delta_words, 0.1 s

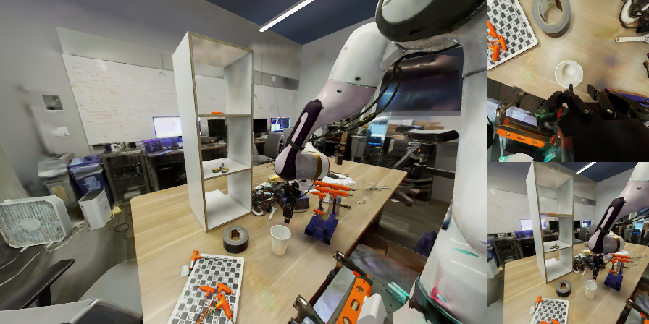R 198 434 581, -8 100 -3, 51 7 86, 37. Camera 602, 0 28 96, 100 1 0

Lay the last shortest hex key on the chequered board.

R right 77 away 37 tipaway 11 cw 5 tipright 1 open 1
